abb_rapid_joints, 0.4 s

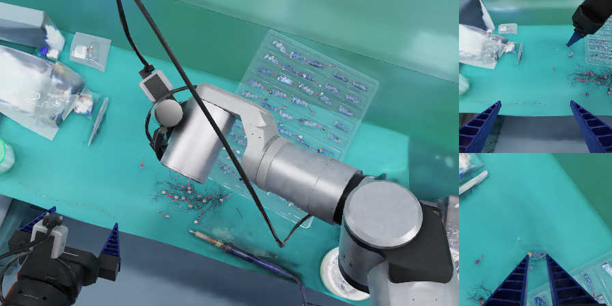R joints -78 -11 79 -60 -63 56 -62, 430 97 25, 27 26 -93, 69 -72 0, 27. L joints 49 17 -11 -141 9 29 93, 244 228 89, 80 -10 -59, -14 -99 -2, 103. Camera 197 -15 1016, 19 2 -98, 12 -99 0
T_ROB_R: MoveAbsJ [-78.4,-11.1,79.3,-59.6,-62.7,55.7,-61.7], vmax, fine, tool0;
T_ROB_R: g_MoveTo 26.9;
T_ROB_L: MoveAbsJ [49.1,17.5,-10.9,-141.3,9.5,29.2,92.8], vmax, fine, tool0;
T_ROB_L: g_MoveTo 103.4;

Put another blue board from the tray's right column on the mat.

T_ROB_R: MoveAbsJ [-77.8,-8.8,79.5,-55.2,-63.1,53.6,-64.9], vmax, fine, tool0;
T_ROB_R: g_MoveTo 0.0;
